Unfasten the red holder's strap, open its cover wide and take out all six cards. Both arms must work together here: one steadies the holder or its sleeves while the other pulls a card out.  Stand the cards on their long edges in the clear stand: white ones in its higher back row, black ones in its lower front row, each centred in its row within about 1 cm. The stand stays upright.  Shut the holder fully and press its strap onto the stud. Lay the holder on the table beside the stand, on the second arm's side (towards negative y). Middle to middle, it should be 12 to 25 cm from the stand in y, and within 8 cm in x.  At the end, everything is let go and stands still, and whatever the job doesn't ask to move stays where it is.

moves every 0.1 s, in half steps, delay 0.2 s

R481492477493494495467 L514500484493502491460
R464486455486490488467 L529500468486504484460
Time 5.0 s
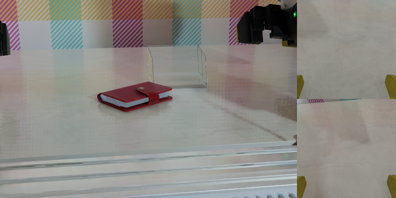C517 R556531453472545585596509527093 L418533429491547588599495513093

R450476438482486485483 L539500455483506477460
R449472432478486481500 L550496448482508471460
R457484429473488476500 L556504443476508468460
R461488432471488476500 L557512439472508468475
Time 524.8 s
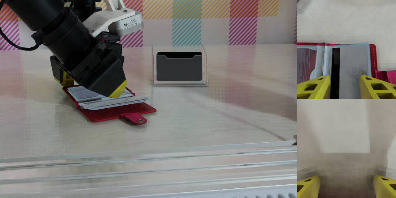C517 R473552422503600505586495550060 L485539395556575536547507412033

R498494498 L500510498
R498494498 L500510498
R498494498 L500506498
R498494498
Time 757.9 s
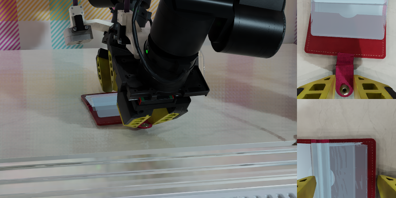C517 R484548406475591466468526591070 L499544372478580556593501536019

R508500487 L498494514
R508500487 L500494514
R508500487 L500494514
R508500485 L498494514
R508500487 L500494514
R508500487 L500494514
R508500485 L498492514
R508500485 L498490516499498496490
R508500485 L498490518
R508500485 L498488518497498495490
R508500485 L497488520
R508500485 L497488522499498496490
R508500487 L497488522
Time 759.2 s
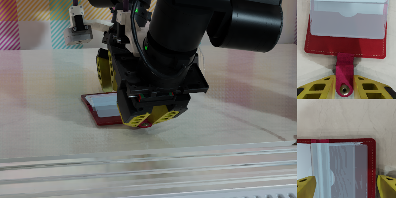C517 R484548406475591466468526591070 L499544372479582552593501536019

R508500487 L497488522
R508500487 L497488522506500499490
R508500485 L497488522508500499490
R508500485 L497488522508500499490
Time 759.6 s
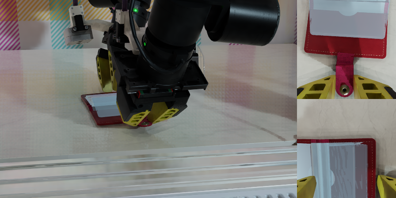C517 R484548406475591466468526591070 L499543372479584550593501536019

R508500487 L497488522508498499490
R508500487 L497488522508498499490
R508500487 L497488522508500499490
R508500487 L497488520508500499490
R508500487 L497488520508500499490
R508500485 L497488522508498499490
R508500485 L497486522508498499490
R508500487 L497484520508500499490
R508500485 L497482520508500499490
R508500487 L497482520508500499490
R508500487 L497482520508498499490
R508500487 L497482520510498499490
R508500485 L497482520510500499490
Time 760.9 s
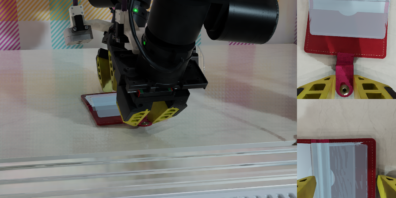C517 R484548406475591466468526591070 L499543372480585549593501536019

R508500485 L497482522510500499490
R508500485 L497482520510500499490
R508500485 L497482520510498499490
R508500485 L497482520510498499490
R508500485 L497482520510498499490
R508500485 L497482520510498499490
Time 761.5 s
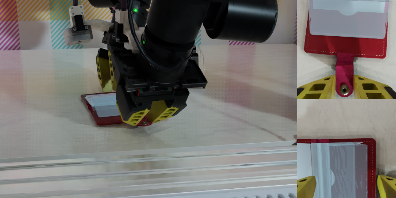C517 R484548406475591466468526591070 L498543373480585549593501536019

R508500485 L497482520512498500490
R508500485 L497482520512498500490
R508496485 L497482520512498500490
R508494485 L497482520512498500490
R508490485 L497482520512500500490
R508486483 L497482520512500500490
R508482483 L497482520512498500490
R508478483 L497484520512498500490
R510474483 L499484518512498500490
R511470481 L499484518512498500490
R511466481 L499484518512498500490
R511462481 L499484518512498500490
R513458480 L499484518510498499490
R513454480 L499484518510498499490
R513456480 L499484518510498499490
R513456482 L499484518510498499490
R513456482 L499484518512498500490
R513456482 L499484518512498500490
R513456480 L499484518510498499490
R513456482 L499484518510498499490
R513456482 L499484518512498500490
R513462480 L500484516512498500490
R501476490 L505488507506500499490
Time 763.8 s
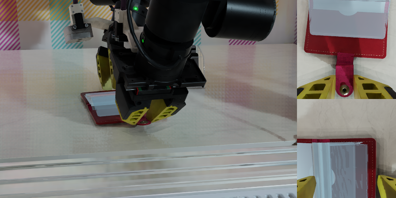C517 R484546405476591466469526591070 L498543373479584549593502536019

R479488509509498511500 L516496488499504494490
R473498516510498514500 L516500484497504494490
R475500519510498514500 L516500486497502494490
R475500519510498514500 L516502486497502495490
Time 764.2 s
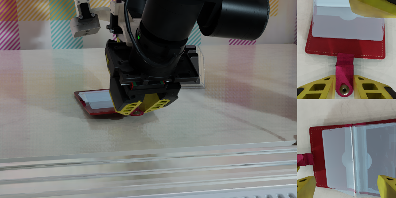C517 R489542401481590462471532590070 L496541377476581554592501538019

R477500517509498511500 L514504490495502495490
R482500514507498509500 L511504493495502495490
R488500510505498507500 L509504495
R491498507 L509502495
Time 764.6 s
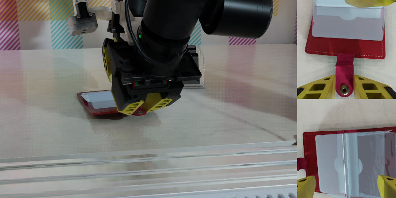C517 R487542402478591464470529591070 L497541376478581554593501537019

R495498503 L508502497
L508500499
L508500501
L506500501
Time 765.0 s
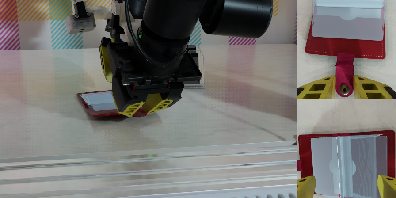C517 R486542403476591465469527591070 L497541375478582553593501538019

L506500501
L506500503
L504500503
L504500503
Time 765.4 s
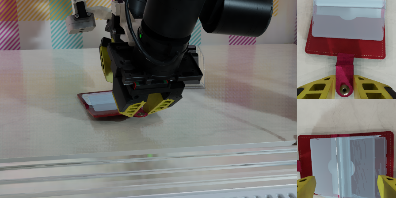C517 R486542403476591465469527591070 L497541375479583552593500537019

hold
hold
hold
hold
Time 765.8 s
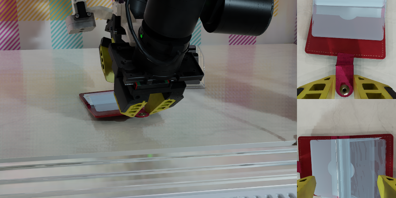C517 R486542403476591465468526591070 L498541375480583552593500537019

hold
R496482512500502500480
R490464525500502500480
R479466548498508502474
R477486561494514499484
R483520562487518492492 L496500501510500503490
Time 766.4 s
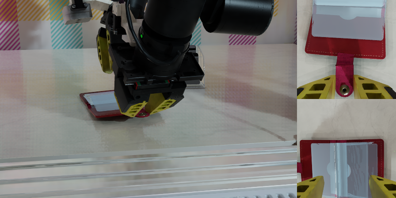C517 R481535407471591469467520592043 L498541375480583552593500537019

R492548557482522487500 L492500501515502506490
R501556538478520485500 L492500501519502507490
R506556527480516485500 L486502500523504509490
R507554525482512487500 L479506503525502512490
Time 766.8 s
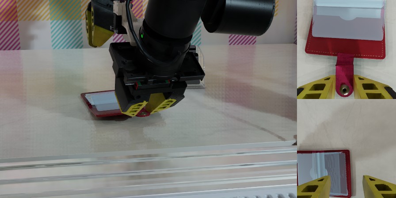C517 R475531417466590473471517594036 L498541375480582554593499536019

R509560525482510487500 L473508504525500512490
R511562520482510487500 L471510504521500511490
R517560508482508487500 L469510506526500514490
R516554498482508487500 L467510503530502516490
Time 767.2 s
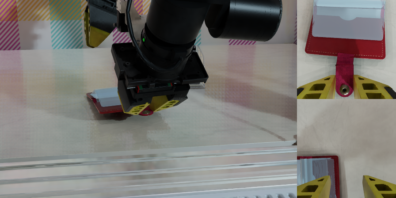C517 R473533423466590474474518595036 L499540374481577561594497533019

R514548498483506490500 L465510503536502519490
R512548498485506490500 L463512505538504519490
R512550500485506490500 L461516507539502522490
R512550498485506490500 L459518506539504524490
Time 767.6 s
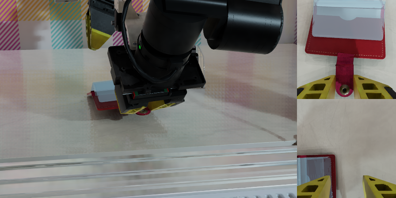C517 R474533423467590473474519595036 L498540374482569570595495530019

R512546500487506492500 L459516506541504524490
R510530499491506495500 L457512506541504524490
R506514499494504497500 L462508509534502519490
R503508496 L464506509526502518490
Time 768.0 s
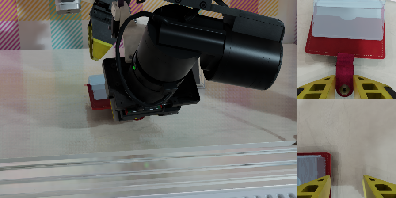C517 R475538423469590469476524594036 L496542373480558579596495528019

R501508494 L467504507518502517490
R503508494 L467506505514502518490
R503508494 L469508504512502518490
R501506496 L469508504512502518490
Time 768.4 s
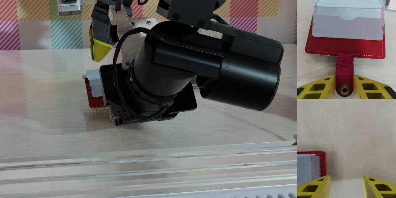C517 R476539423469589468478526594036 L495542374480553582596494527019

L473508502510502518490
R496498501 L480506501506500513490
R496498501 L488500500503500508490
L492496501
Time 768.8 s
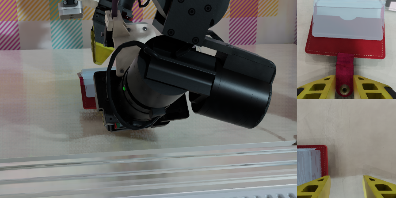C517 R476539423470589467478527594036 L492543374478548585596498527019

L494498499
R497498504 L496500499
R497498504
R497498504
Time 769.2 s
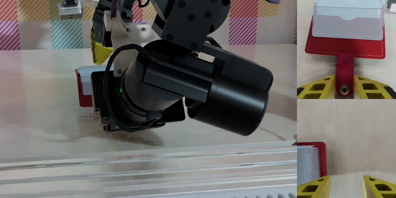C517 R476539423470589467478527594036 L492543374477547585596499527019

R497498504
R497496504
R497496504
R497496504
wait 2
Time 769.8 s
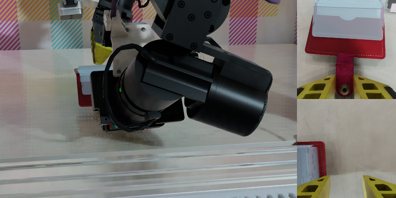C517 R476539423469589468478527594036 L491543374477547585596500527019

hold
hold
R510486475498500500540
R517470450494500501540
R524456433492502501539
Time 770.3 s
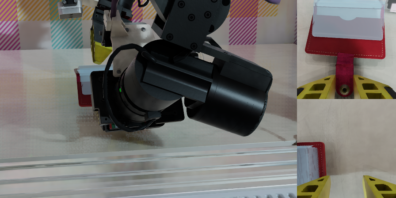C517 R476540423469589467478527594054 L491543374477547585596500527019

R509434451499502508519
R500428458498502512510 L502496502
R500436460494502513500 L502496502
R510454455486504510500 L502496502
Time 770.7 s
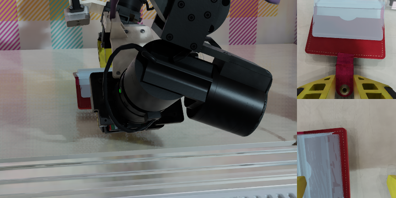C517 R481539415473589462480533592092 L491543374476548584596500527019

R510462455482504510500 L502496502
R505466466485504508500
R499468476489502509500
R501470480489502507500
